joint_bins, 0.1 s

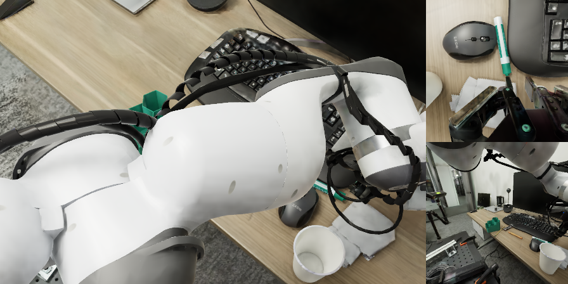R joints -19 62 -3 -58 18 116 55, 737 -214 81, 4 25 -97, 99 9 6, 27. Camera 257 -294 873, 37 37 -85, 71 -70 0

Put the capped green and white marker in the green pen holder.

128 128 128 128 128 128 128 77
